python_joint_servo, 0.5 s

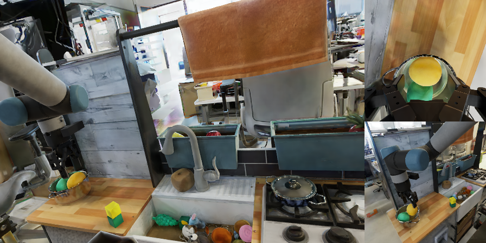R joints -158 -33 70 -124 -93 95, 657 395 103, -3 -7 -100, -95 -29 5, 70. Camera 179 -294 428, 86 41 -30, 37 -91 -19
arm.servo_j([-2.756, -0.581, 1.221, -2.159, -1.630, 1.658])
arm.gripper.move(0.070)

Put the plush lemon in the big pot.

arm.servo_j([-2.757, -0.631, 1.219, -2.112, -1.630, 1.658])
